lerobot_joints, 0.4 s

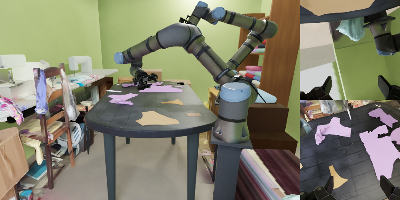R joints -71 -53 -112 -77 82 16, 370 -355 426, 48 2 -88, 3 -100 -1, 88. L joints -110 -138 -60 -154 120 17, 445 147 204, -64 76 -12, -76 -61 22, 88. Camera 71 1158 387, 33 -91 -26, -94 -34 0
{"right_j1.pos": -71.1, "right_j2.pos": -52.8, "right_j3.pos": -112.4, "right_j4.pos": -77.4, "right_j5.pos": 82.4, "right_j6.pos": 15.6, "right_grip.pos": 100, "left_j1.pos": -109.8, "left_j2.pos": -137.8, "left_j3.pos": -60.4, "left_j4.pos": -153.7, "left_j5.pos": 120.1, "left_j6.pos": 16.5, "left_grip.pos": 100}

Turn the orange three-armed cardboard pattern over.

{"right_j1.pos": -71.1, "right_j2.pos": -52.8, "right_j3.pos": -112.4, "right_j4.pos": -77.4, "right_j5.pos": 82.4, "right_j6.pos": 15.6, "right_grip.pos": 100, "left_j1.pos": -106.8, "left_j2.pos": -133.9, "left_j3.pos": -63.5, "left_j4.pos": -149.2, "left_j5.pos": 117.9, "left_j6.pos": 17.2, "left_grip.pos": 100}
